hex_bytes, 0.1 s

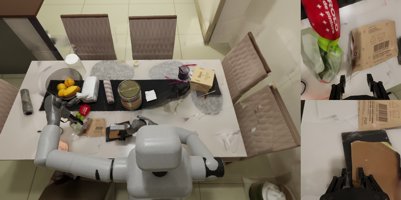R -226 1189 350, -62 78 -7, -10 1 100, 25. L -506 1118 427, 20 98 -5, 95 -20 -22, 47. Camera 1220, 0 88 48, 100 0 0

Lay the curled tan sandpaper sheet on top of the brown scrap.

7F67FF74D807818804A457F47FF80480080080057B
